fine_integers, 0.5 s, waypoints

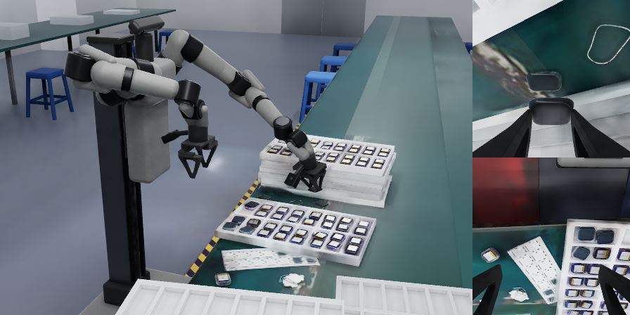R 296 -263 239, 0 -1 -100, 0 100 -1, 89. L 559 115 73, 18 30 -94, -89 46 -2, 35. Camera 930 -1647 828, -33 88 -34, 94 35 0
29645,-26272,23864,-76,31373,-157,8910,55936,11498,7297,-14714,23971,2413,3524

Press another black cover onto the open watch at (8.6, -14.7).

29669,-26280,23880,-72,31368,-161,8909,44228,867,8446,-18659,21649,3228,3275
